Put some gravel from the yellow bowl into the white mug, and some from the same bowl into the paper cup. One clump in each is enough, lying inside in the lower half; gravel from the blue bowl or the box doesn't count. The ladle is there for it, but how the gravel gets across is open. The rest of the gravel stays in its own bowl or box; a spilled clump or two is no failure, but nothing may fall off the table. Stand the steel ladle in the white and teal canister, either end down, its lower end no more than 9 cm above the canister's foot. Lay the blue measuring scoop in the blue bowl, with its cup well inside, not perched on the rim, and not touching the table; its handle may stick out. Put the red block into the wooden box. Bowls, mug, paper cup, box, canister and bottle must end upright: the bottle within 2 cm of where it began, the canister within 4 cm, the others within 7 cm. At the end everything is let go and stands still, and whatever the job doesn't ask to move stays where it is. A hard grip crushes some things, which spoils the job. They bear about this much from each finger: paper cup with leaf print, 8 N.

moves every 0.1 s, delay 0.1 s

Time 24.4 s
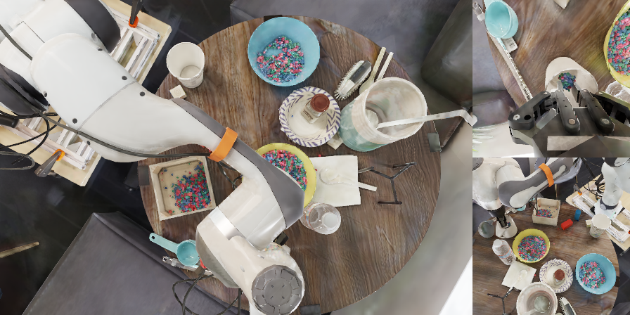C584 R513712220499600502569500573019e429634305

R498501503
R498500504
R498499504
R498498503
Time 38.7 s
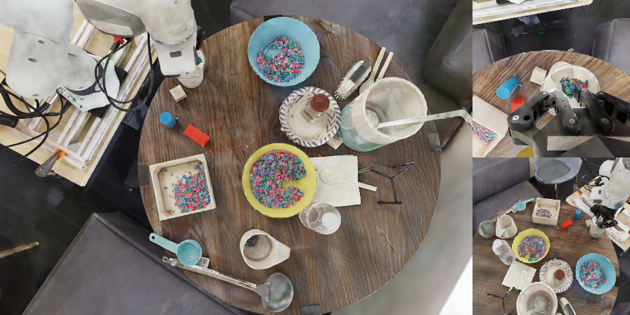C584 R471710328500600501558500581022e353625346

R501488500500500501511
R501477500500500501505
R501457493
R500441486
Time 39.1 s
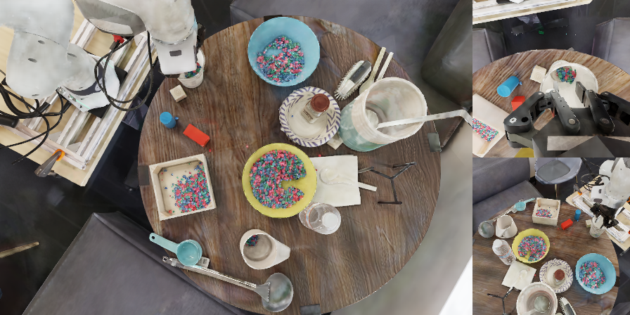C584 R471708328500600500559499581033e353625346

R501450464500499501500
R503467443
R503495428500498503500
R503515423500498504500
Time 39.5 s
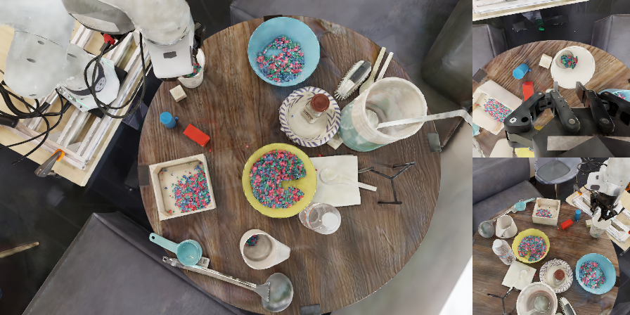C584 R473694319503600500559498581033e354625347

R506531427500497504500
R509540432500497503500
R509539445499497503500
R507535455499497503500
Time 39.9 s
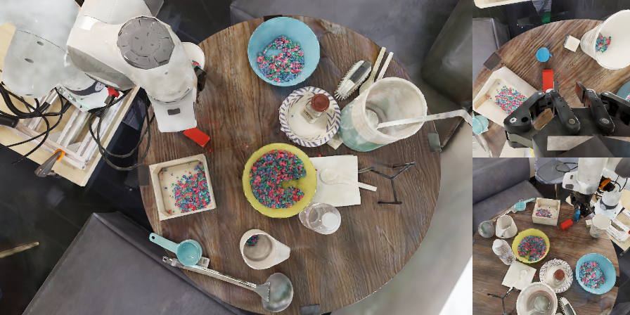C584 R474702298502600502558497582033e361621344

R504523472499498503500
R502512484499498502500
R501504490
R500499492
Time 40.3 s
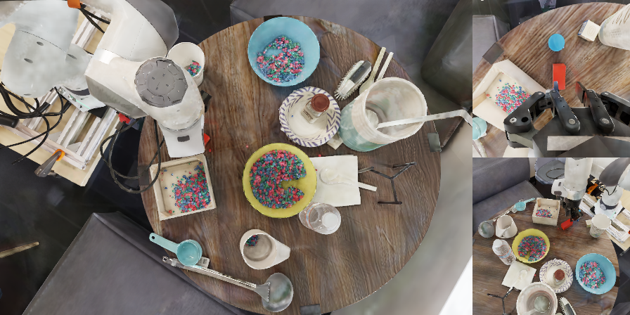C584 R475709291500600503557498582033e368619341

R500498493
R500498493
R500499494
R501499497
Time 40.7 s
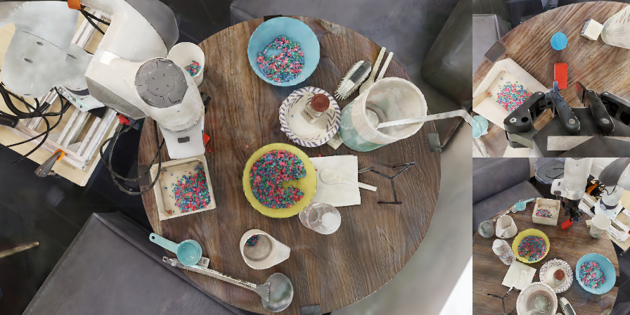C584 R475709290500600501556499583033e368619341

hold
hold
hold
hold
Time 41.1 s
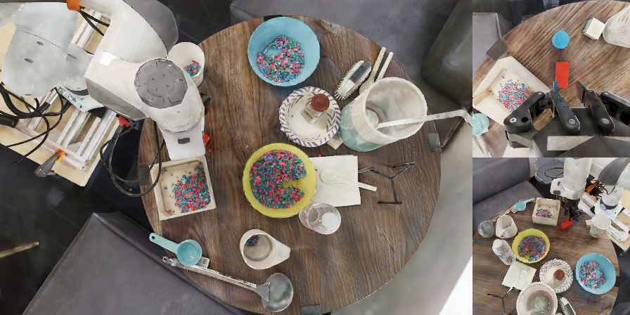C584 R475709289500600501556499583033e368619340

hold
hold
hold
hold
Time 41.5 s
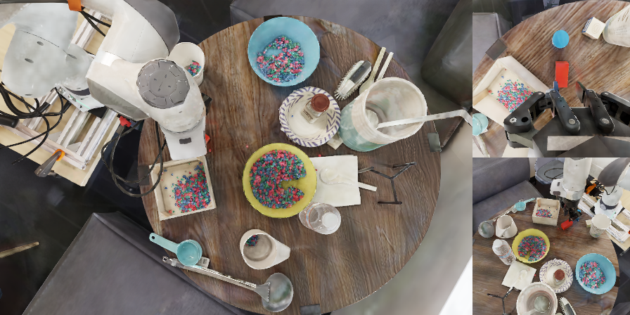C584 R475709289500600501555499583033e369619340

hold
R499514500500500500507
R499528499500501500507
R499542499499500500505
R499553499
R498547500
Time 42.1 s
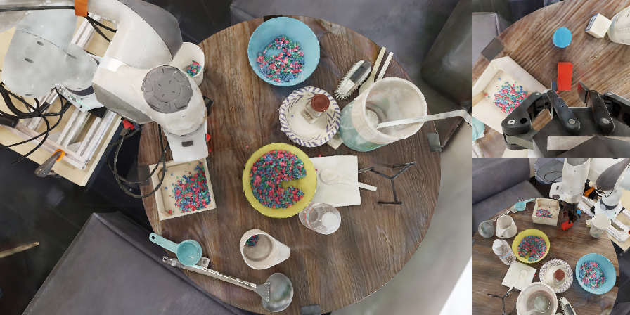C584 R475716289499600501556500583040e371618339

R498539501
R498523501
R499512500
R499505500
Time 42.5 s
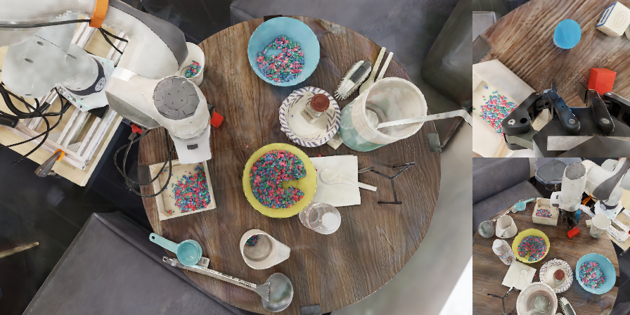C584 R475726289498600501555500583039e375617337

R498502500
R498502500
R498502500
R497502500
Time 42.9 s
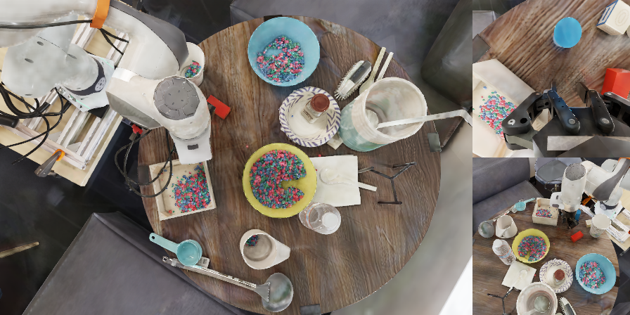C584 R476727289498600501555500583039e375617337

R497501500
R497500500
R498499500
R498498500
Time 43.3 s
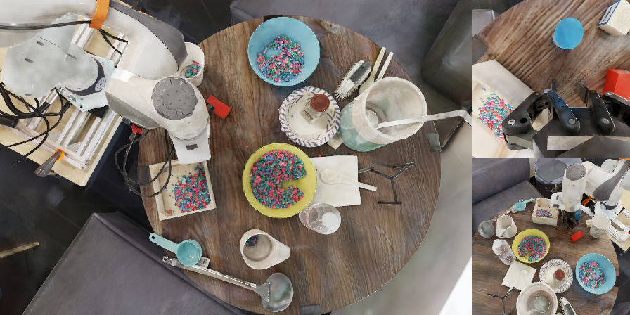C584 R475728289499600501555500583039e375617337

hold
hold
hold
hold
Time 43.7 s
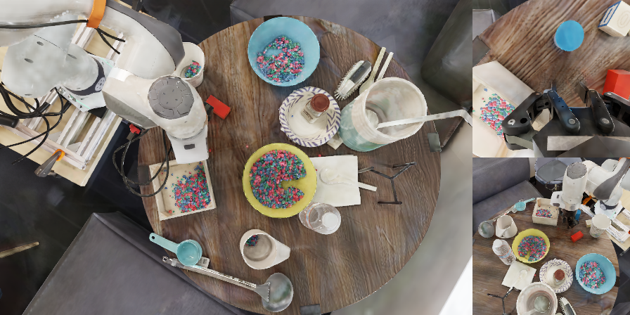C584 R475727289500600500556500583039e374618338

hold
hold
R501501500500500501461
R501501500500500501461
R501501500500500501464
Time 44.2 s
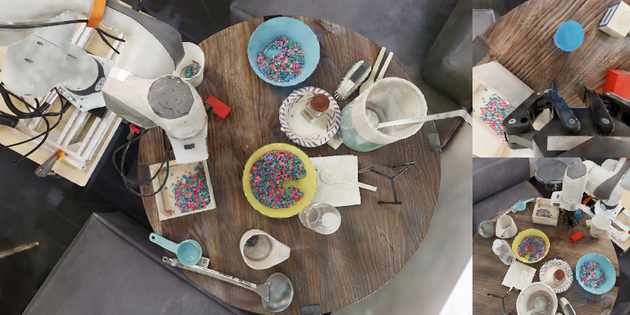C584 R475727289500600500556500583032e374618338

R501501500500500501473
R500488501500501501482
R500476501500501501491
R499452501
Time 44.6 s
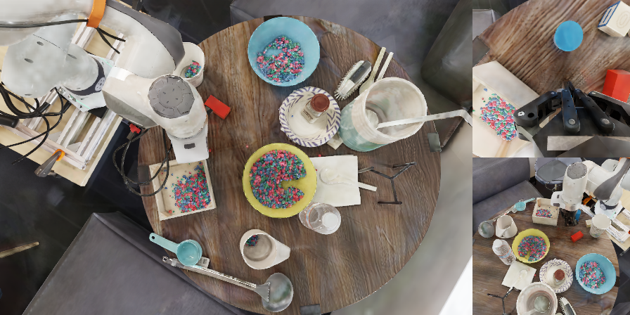C584 R475727289500600500556500583000e373618338

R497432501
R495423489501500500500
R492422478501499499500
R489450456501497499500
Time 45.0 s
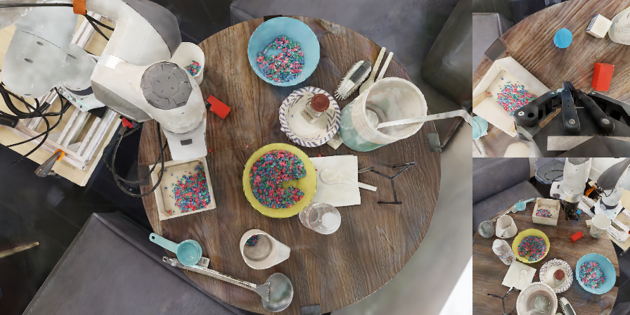C584 R475710288499600500556501583000e369619340

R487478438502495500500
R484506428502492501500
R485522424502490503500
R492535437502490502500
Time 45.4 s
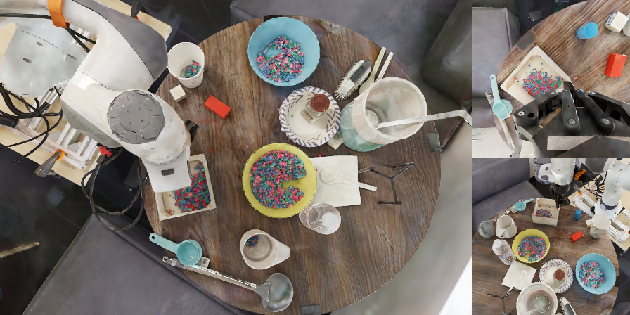C584 R469702271501600499553500585000e370619339

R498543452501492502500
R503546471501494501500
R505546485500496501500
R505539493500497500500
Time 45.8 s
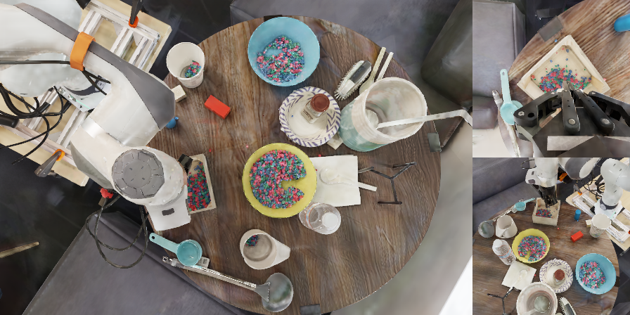C584 R467714258499600500549500587000e378617333

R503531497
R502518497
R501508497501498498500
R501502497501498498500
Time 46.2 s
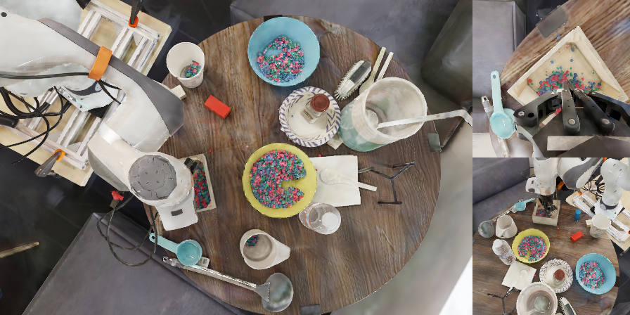C584 R467723257497600500548501588000e383617331

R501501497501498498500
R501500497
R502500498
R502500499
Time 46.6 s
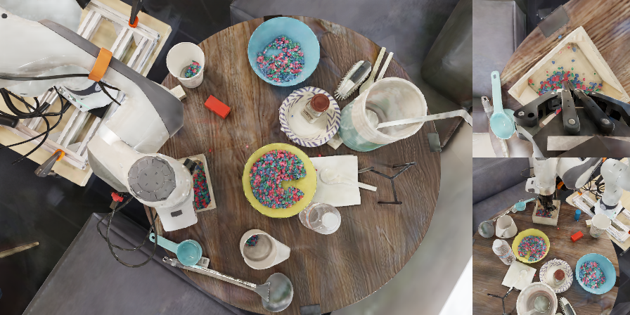C584 R467723256498600500547501588000e383617331

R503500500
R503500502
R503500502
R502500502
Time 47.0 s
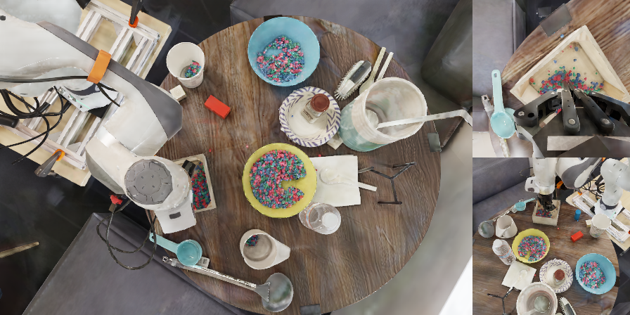C584 R467723256499600501546500589000e383617331

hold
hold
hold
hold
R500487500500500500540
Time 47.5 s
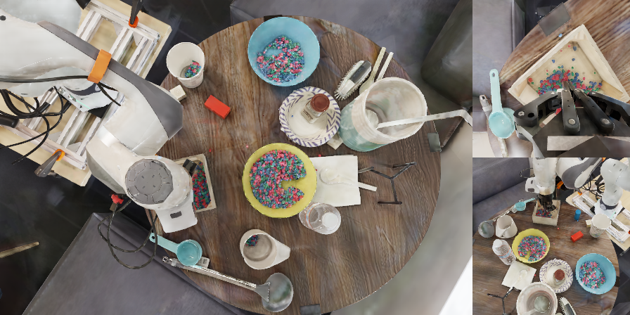C584 R468723256499600501546500589000e383617331

R500474500500500500540
R505454511500501500540
R509438523500502500535
R518434542500504501527
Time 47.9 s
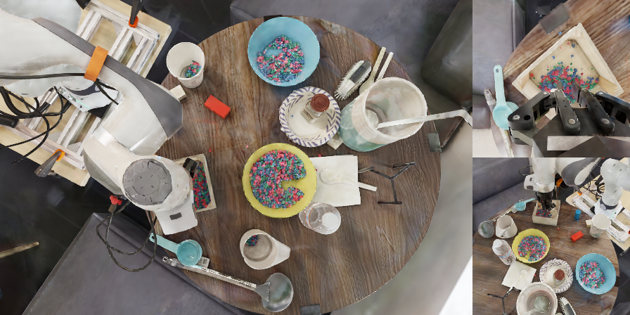C584 R469717256500600501546499589024e381617332

R524438556500506501518
R527445565500507502509
R527451567500507502500
R526460568500508502500
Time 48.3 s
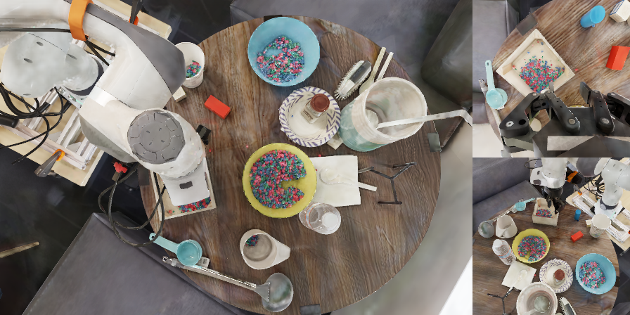C584 R478699272501600501549498587047e376617336

R526466569500508503500
R520493567499507503500
R514516564499507503500
R504545551499506503500
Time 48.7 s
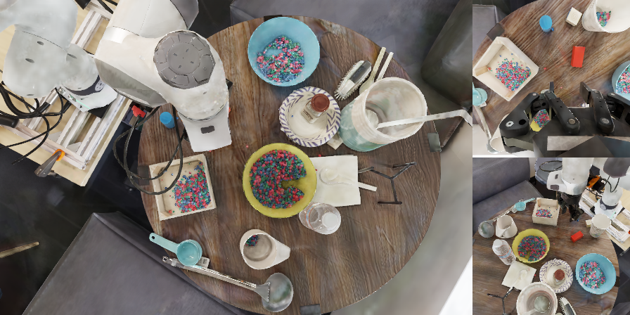C584 R488691293501600501553498585047e375617338

R497564540499505502500
R493571525499504501500
R492570516499503501500
R493561508
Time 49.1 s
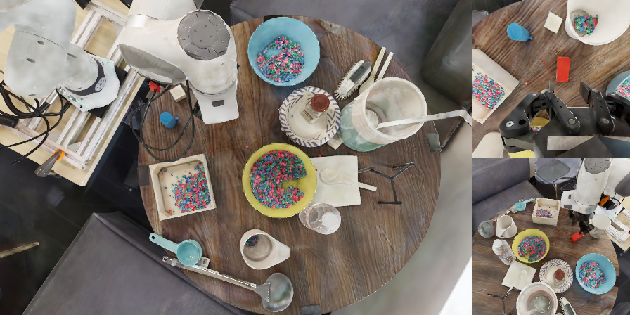C584 R489708306500600501555499584047e376617339

R495554505
R497542503
R498533502
R499519502
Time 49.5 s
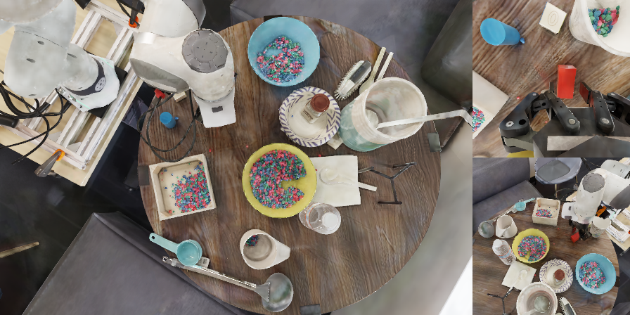C584 R488724307500600501555499584047e379617338

R499510501
R499504501
R498502501
R498502501
